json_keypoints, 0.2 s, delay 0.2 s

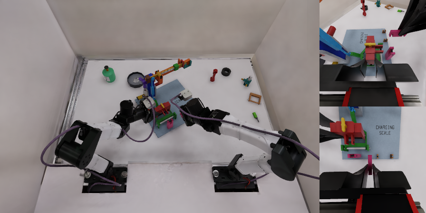R 251 -80 114, 61 35 -71, 51 -86 1, 12. L 295 63 98, 47 -84 -26, -87 -49 0, 24. Camera -169 41 950, 50 1 -87, -1 -100 -1
{"right": {"points": [178.0, -121.8, 200.0, 242.7, -65.9, 114.3, 258.9, -93.5, 114.5]}, "left": {"points": [238.4, 164.2, 129.8, 276.1, 52.5, 98.1, 314.4, 74.1, 98.2]}}

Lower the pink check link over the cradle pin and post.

{"right": {"points": [177.9, -121.6, 200.0, 245.7, -71.0, 114.3, 255.8, -88.2, 114.5]}, "left": {"points": [237.5, 163.6, 127.4, 286.4, 58.3, 95.6, 303.8, 68.2, 95.7]}}
